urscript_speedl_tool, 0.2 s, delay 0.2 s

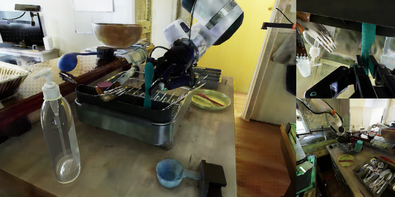R 8 167 399, -59 36 -72, 80 21 -56, 14. Camera 373, 1 44 90, 100 -3 0

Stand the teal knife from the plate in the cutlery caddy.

speedl(in_tool([0.000, 0.000, 0.000, 0.00, 0.00, 0.00]), a=5)
rq_move(255)
